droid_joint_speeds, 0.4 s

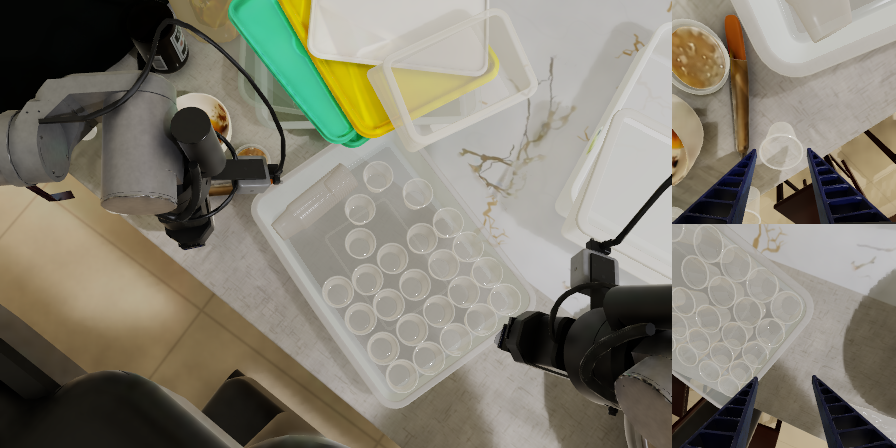R joints -72 -64 64 -115 -88 75 -43, 317 -128 117, 2 23 -97, 34 -92 -21, 55. L joints -4 70 -16 -135 60 92 82, 207 308 45, 0 -1 -100, -65 -76 1, 52. Camera 173 41 821, 18 14 -97, 61 -80 0

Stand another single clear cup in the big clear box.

[0.00, 0.00, 0.00, 0.00, 0.00, 0.00, 0.00, 0.46, 0.00, -0.02, -0.05, 0.03, -0.05, -0.03, -0.01, 0.63]
